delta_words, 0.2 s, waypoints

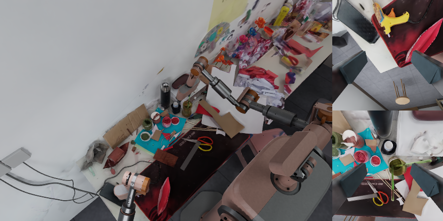R 103 1111 799, -14 98 13, 73 1 68, 77. L -153 1131 236, 0 100 0, 97 0 26, 78. Camera 1299, 0 84 54, 100 0 0

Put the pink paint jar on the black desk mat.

R left 5 up 4 tipaway 2 ccw 5 tipleft 2 open 1 L right 0 open 1
